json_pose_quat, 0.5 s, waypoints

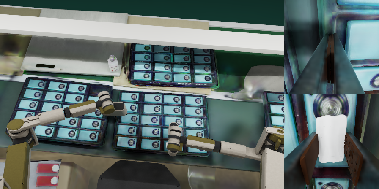R 356 -161 39, 0 -6 -100, -100 -3 0, 30. L 493 159 37, 1 -12 -99, 2 -99 12, 0. Camera 70 -13 1261, 43 3 -90, 9 -100 1
{"right": {"position": [0.356, -0.161, 0.039], "rotation": [0.023, 0.716, -0.697, 0.022], "gripper": 0.030}, "left": {"position": [0.493, 0.159, 0.037], "rotation": [0.060, 0.998, 0.009, 0.004], "gripper": 0.000}}

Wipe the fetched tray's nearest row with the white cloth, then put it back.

{"right": {"position": [0.354, -0.202, 0.034], "rotation": [0.014, 0.711, -0.703, 0.014], "gripper": 0.024}, "left": {"position": [0.492, 0.160, 0.037], "rotation": [0.057, 0.998, 0.003, 0.002]}}
